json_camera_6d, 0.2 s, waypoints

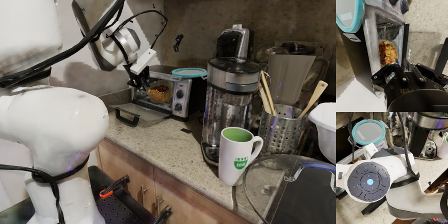R -112 -124 945, 35 62 70, -55 74 -38, 26. Camera 410, -1 -92 -39
{"arm": {"position": [-0.112, -0.124, 0.945], "rotation": [0.758, 0.257, -0.599, -0.553, 0.740, -0.382], "gripper": 0.026}}

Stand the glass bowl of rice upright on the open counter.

{"arm": {"position": [-0.104, -0.118, 0.964], "rotation": [0.757, 0.245, -0.606, -0.558, 0.725, -0.404], "gripper": 0.026}}
